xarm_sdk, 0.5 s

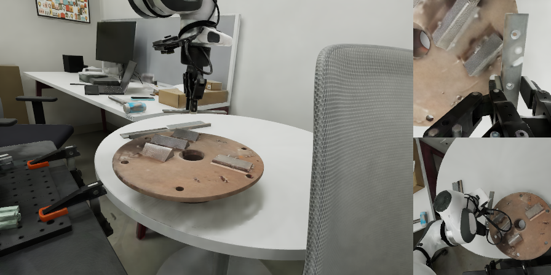R 491 31 154, -2 0 -100, 25 97 -1, 24. Camera 150 -499 298, 57 75 -34, 81 -58 9
arm.set_servo_cartesian([491.4, 31.0, 153.8, -179.7, -1.3, 165.7])
arm.set_gripper_position(240)

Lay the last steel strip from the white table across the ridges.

arm.set_servo_cartesian([420.3, -19.8, 187.5, -180.2, -0.2, 203.3])
arm.set_gripper_position(2)
